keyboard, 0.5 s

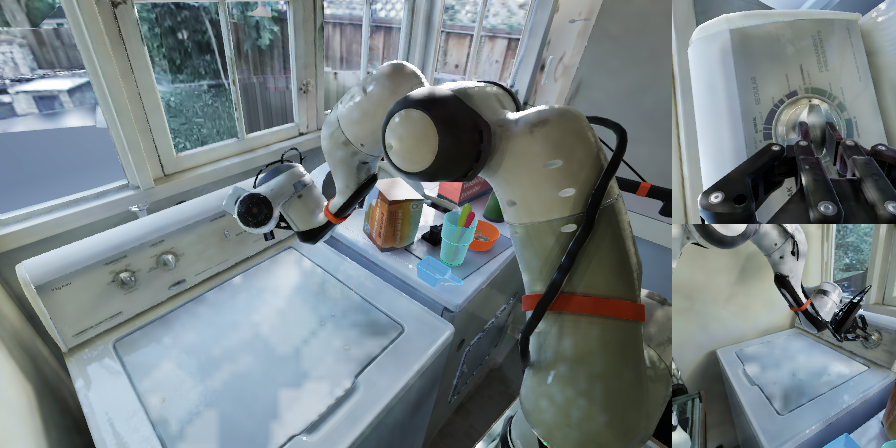R -203 535 834, -14 56 81, 26 82 -52, 19. Camera 652, 0 56 83, 100 0 0

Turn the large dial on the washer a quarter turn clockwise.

> r2 w2 k11 e10 j12 x19
